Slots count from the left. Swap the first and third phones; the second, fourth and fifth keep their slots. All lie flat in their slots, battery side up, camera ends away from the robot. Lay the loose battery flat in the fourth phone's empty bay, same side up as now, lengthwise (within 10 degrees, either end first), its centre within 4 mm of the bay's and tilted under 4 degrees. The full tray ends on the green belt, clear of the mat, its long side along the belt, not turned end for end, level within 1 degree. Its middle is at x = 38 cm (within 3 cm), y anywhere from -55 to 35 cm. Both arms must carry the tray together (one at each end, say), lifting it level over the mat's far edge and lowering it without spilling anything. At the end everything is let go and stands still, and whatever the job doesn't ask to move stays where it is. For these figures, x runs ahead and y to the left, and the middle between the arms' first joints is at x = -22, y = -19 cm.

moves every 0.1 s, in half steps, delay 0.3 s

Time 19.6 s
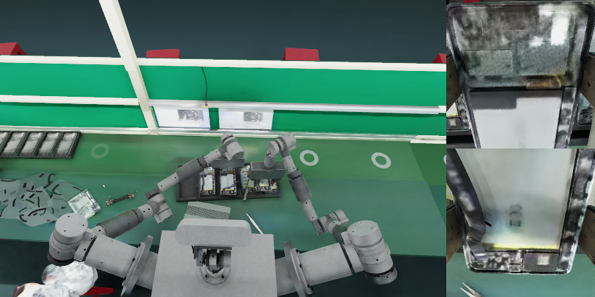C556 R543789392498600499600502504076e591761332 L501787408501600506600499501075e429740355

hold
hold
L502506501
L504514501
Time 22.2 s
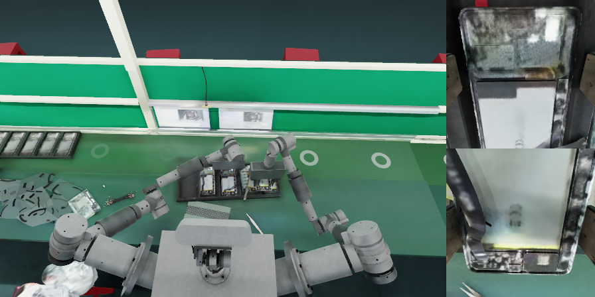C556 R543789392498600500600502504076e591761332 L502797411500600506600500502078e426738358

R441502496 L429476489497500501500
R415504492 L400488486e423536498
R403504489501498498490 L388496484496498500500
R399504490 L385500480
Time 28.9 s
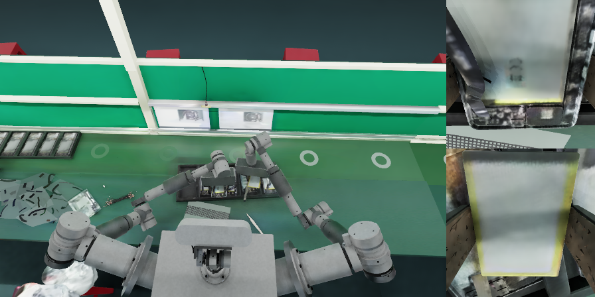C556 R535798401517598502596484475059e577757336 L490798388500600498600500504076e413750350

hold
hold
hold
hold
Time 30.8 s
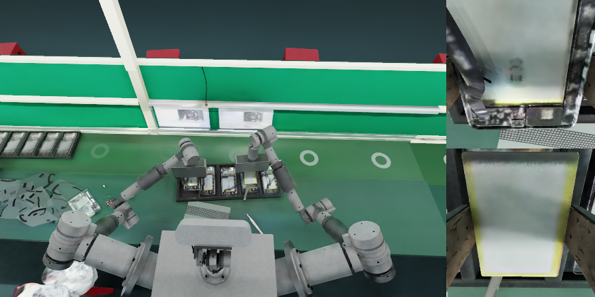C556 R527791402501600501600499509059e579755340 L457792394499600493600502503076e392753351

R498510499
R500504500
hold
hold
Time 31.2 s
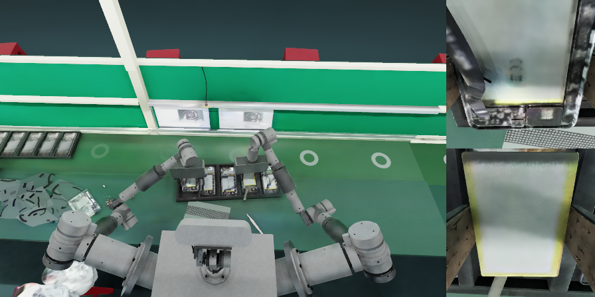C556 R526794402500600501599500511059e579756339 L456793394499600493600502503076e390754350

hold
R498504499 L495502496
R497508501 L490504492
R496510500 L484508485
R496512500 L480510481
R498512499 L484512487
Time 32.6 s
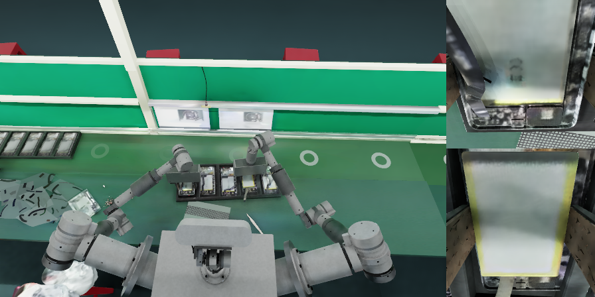C556 R525799402499600500599500511059e579756337 L451797390499600493600501503076e385756345

R500500500500500500490
hold
hold
hold
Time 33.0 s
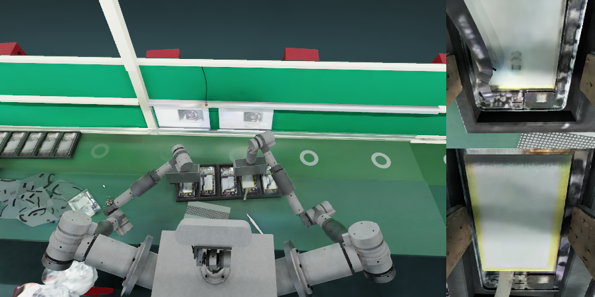C556 R526799402500600501599500511064e579756337 L451797390499600493600501503078e385756345

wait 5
R501488503 L503490499
R500476504 L504480500
R506468502 L497476501
R510462502 L490474503
R535472503500502500460 L481482503502500501460
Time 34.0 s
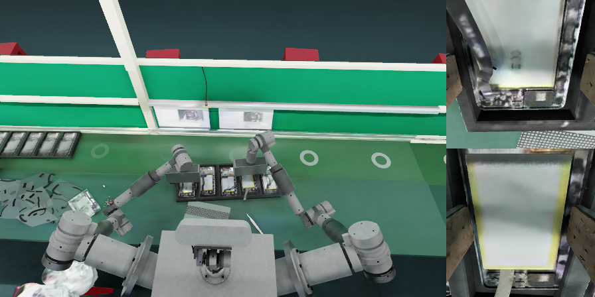C556 R526798402500600500599500511063e579756338 L451796390499600494600501503078e385756345

R561480505502504501460 L475490503504500500460
R583488507501504498476 L473492502504498500460
R594490507501504498492 L473492502502498501474
R596490508500506500500 L475492503503500499491
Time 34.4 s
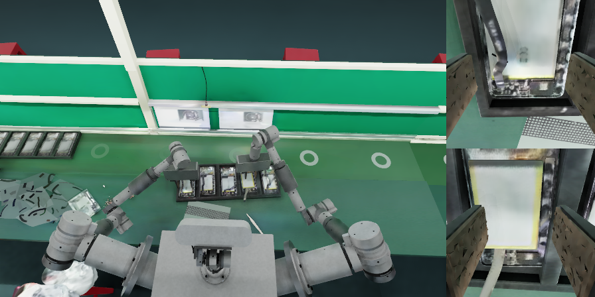C556 R530790403499600501599501510035e582755340 L449791391500600495600500502050e384755347

R593490509 L474492505504500500500
R579496508500504500500 L476496506
R564502506 L479496509502498501500
R538514502 L487502516
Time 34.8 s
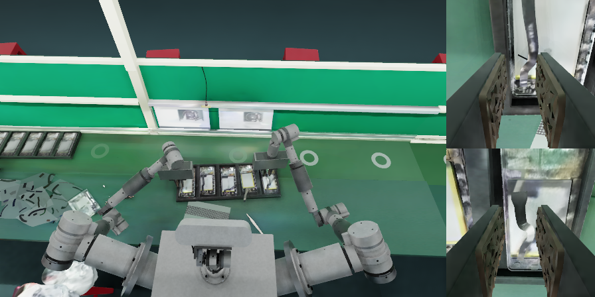C556 R550788405500600501600500508020e593757338 L443789392500600498600500503018e380756345

R516524498 L495506524
R508520497 L498508527
R505512498 L500510528
R502506501 L498508521
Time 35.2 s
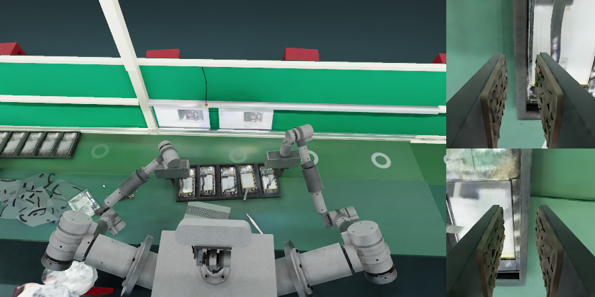C556 R561789406500600501600500506020e600757336 L439789394500600499600500504017e377755345

L499506513
L500504506
hold
hold
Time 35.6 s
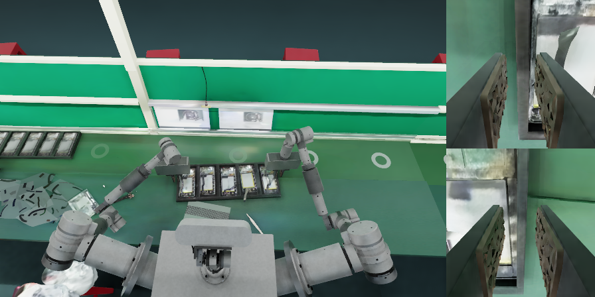C556 R562792405500600501600500506020e601758335 L439791399499600499600501504017e377754347

hold
R503504499 L501506498
R503508499501502498500 L497512497
R504516500 L499518497503500499500
R504520500 L498522499
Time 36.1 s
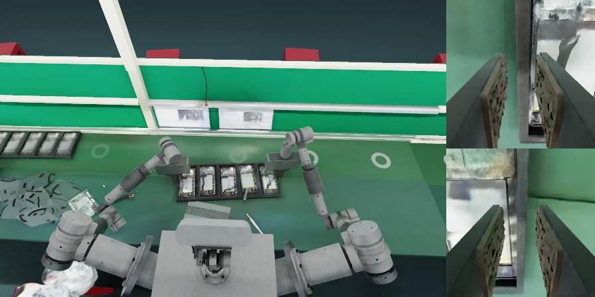C556 R562792405500600501600500506020e601758335 L439792400500600499600500504017e377754347

R503520497 L499520497
R501518498498502499500 L501518498
R499516497 L501516498
R500512500 L501514498
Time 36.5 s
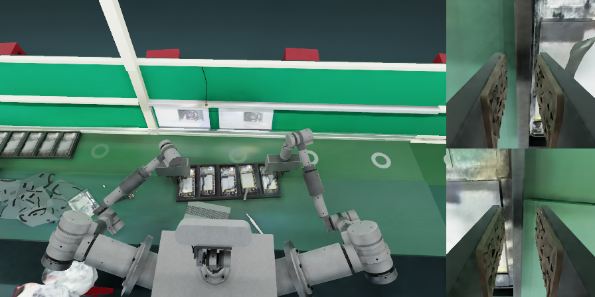C556 R563795405500600501600500505020e602759333 L439795399500600500600500504017e376755345

R500510500 L503510499
R500506500 L501508498
R500504500500500500480 L501504498500502500483
R500502500500500500480 L500500500500502500483
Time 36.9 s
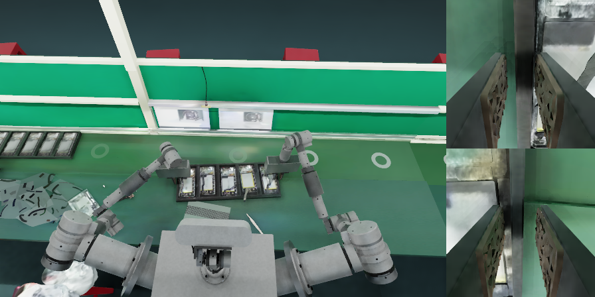C556 R563798405501600501600499505020e601760332 L439798399500600500600500504017e375756344

L500500500500500500493
L500500500500500500493
L500500500500500500493
hold
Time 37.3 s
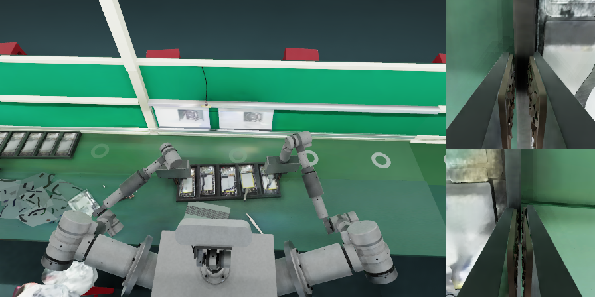C556 R563799405501600501600499504002e601760332 L439799399500600500600500504007e375756344

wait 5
R500496500 L500496500
R500492500 L502492501
R501486503 L502488501
R501484503 L502486501
R502482505 L499482508
R502480507 L495480513
R503484525500502500499 L497486533
R503490542 L503490551500502500493
R504496555502504501499 L507492569500504500493
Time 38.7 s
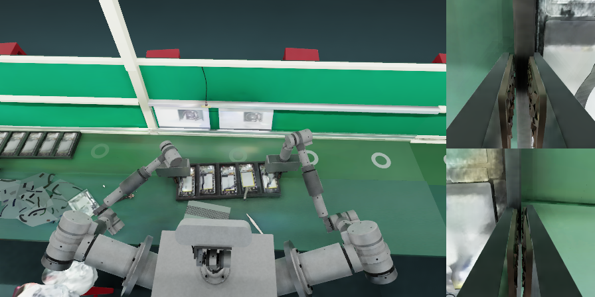C556 R563796406501600500600499504002e601759334 L439796400500600500600500504007e376755346

R505498564 L505498584500504500493
R504500566500504500499 L504498588502504501493
R503498568500504500499 L505498586503504499493
R503498568500504500499 L505498586501504498493
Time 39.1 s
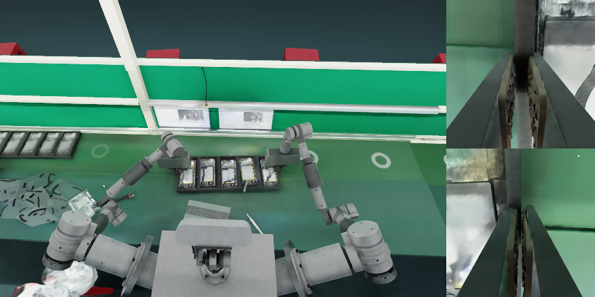C556 R564795415501600500600499501002e600755340 L439795412500600499600500501007e379750353

R503498568500504500499 L505498586500504500493
R502500559500504500499 L508500576500504500493
R503504553 L511504565502504501493
R499510534503502499499 L507510542e530484516
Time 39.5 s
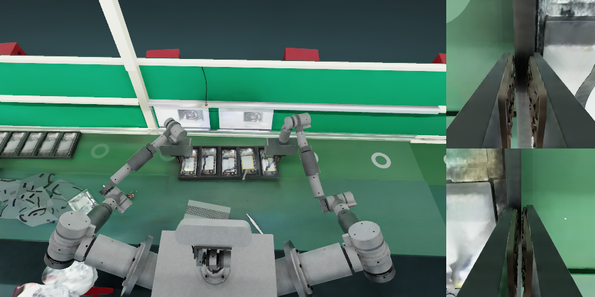C556 R564795429500600500600500499002e597748350 L440796430500600499600500498007e383742363

R497514518 L504516523
R499520504 L501520509
R500522496 L497518501
R501516496 L496514499
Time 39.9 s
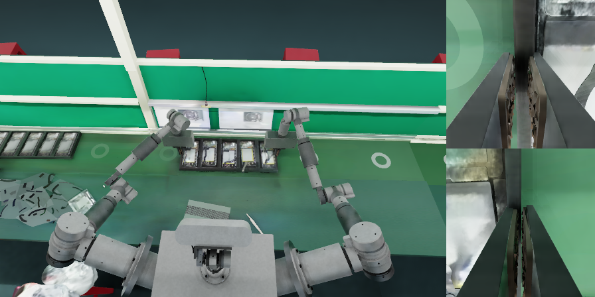C556 R565797439501600501600499496002e595742355 L441798442500600500600500496007e389736369

R502508501 L498508499
L500504500
R500500500
hold
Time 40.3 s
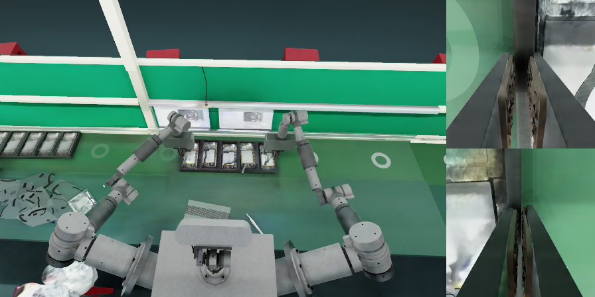C556 R565801438501600501600499496002e595743355 L440801443500600500600500496007e390736368

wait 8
R501490503500500500514 L499492502500500500514
R502480505500500500514 L501480503500500500508
R501470503 L500470500
R501464498 L498464499
R510462480500502500525 L488462482500500500524
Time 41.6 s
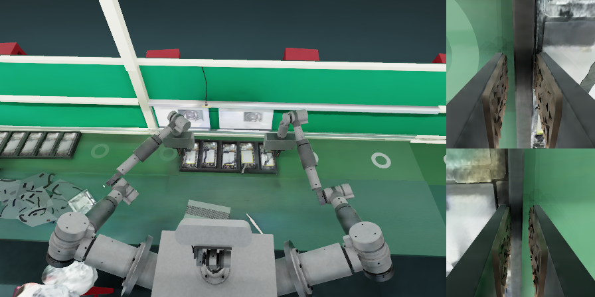C556 R565800439501600501600499497013e595743355 L441801443500600500600500496016e390736368

R521462463498502499525 L477462465500500500524
R527460453498504499507 L468462455498500499506
R529456449 L465458452
R523468459 L472468463
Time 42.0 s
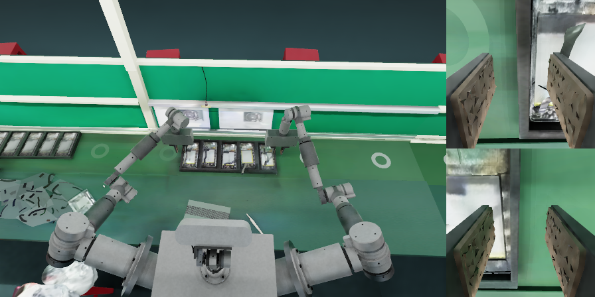C556 R566791437501600502600499499037e596743355 L440792441500600501600500495036e387736369

R516478472 L480478475
R509490484 L491490486
R503500497 L497498497
hold
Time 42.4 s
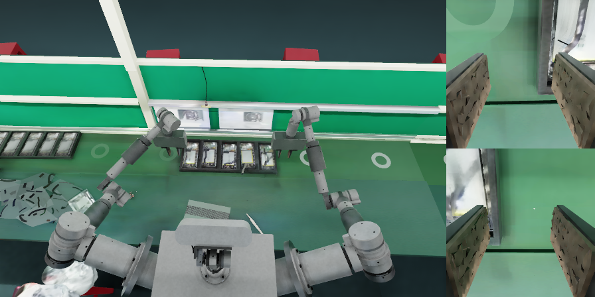C556 R571783428501600501600499498041e601746351 L433784432500600500600500495040e381739365

hold
hold
hold
hold
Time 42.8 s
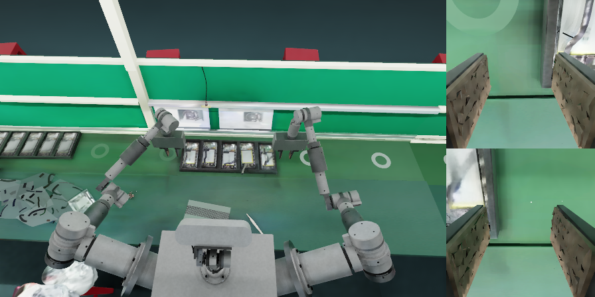C556 R572783426501600501600499498041e602746350 L432784431500600500600500496040e380739365

hold
hold
hold
hold
hold
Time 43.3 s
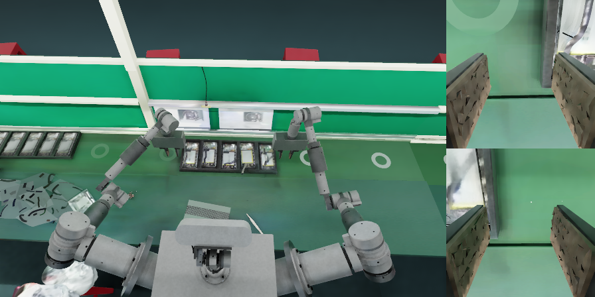C556 R572783426501600501600499497041e602746350 L432784431500600500600500496040e380739365

hold
hold
hold
hold
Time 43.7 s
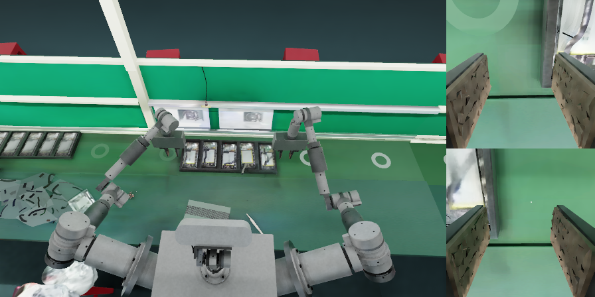C556 R572783426501600501600499497041e602746350 L432784431500600500600500496040e380739365

done
